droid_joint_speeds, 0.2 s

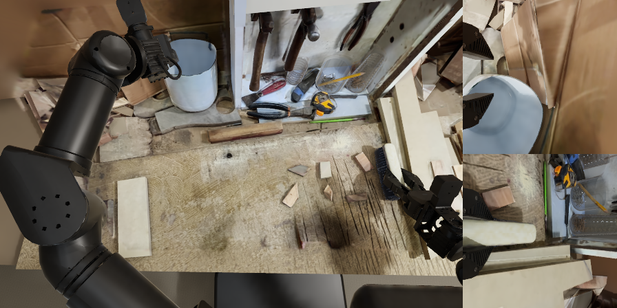R joints 26 -22 -17 -147 -45 63 -19, 415 -295 55, 79 3 -62, 5 -100 1, 35. L joints 63 130 68 -62 146 47 53, 663 417 252, 48 20 -85, 39 -92 0, 47. Camera 159 202 864, 36 1 -93, 2 -100 -1

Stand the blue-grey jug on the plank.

[0.02, -0.01, 0.01, 0.01, 0.02, -0.03, 0.01, 1.00, 0.06, 0.05, -0.02, 0.11, -0.07, -0.01, -0.12, 0.61]
